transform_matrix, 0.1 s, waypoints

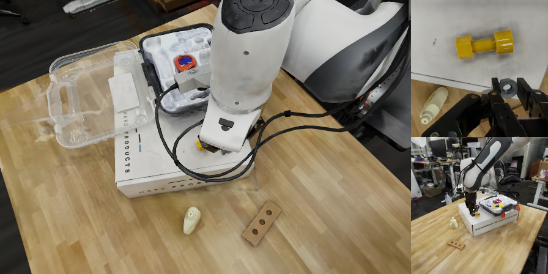R 620 8 155, -1 0 -100, -95 31 1, 23. Camera 807 147 650, -30 -35 -89, -76 65 0
matrix: -0.312 -0.950 -0.007 0.620 -0.950 0.312 0.001 0.008 0.001 0.007 -1.000 0.155; gripper: 0.023

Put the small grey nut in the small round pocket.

matrix: -0.468 -0.884 0.001 0.583 -0.884 0.468 -0.003 -0.059 0.002 -0.002 -1.000 0.220; gripper: 0.000
